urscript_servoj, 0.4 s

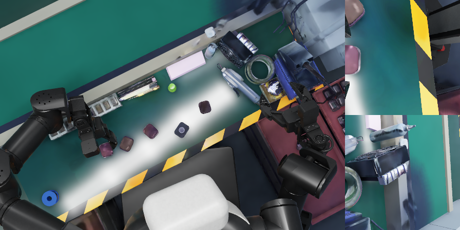R joints 19 -7 -27 -153 19 70 60, 377 -337 208, 78 22 -58, 27 -96 0, 92. L joints -68 57 -101 -87 -2 -49 -76, 233 251 45, -54 -11 -83, -20 98 0, 54. Camera 263 4 1422, 5 -1 -100, -11 -99 0
servoj([0.3239, -0.1149, -0.4796, -2.6664, 0.3306, 1.2172, 1.0517]) # right
rq_move(0) # right
servoj([-1.1913, 0.9972, -1.7674, -1.5110, -0.0359, -0.8611, -1.3213]) # left
rq_move(106) # left

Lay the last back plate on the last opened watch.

servoj([-1.1920, 0.9876, -1.7606, -1.5181, -0.0162, -0.8312, -1.3027]) # left
rq_move(103) # left
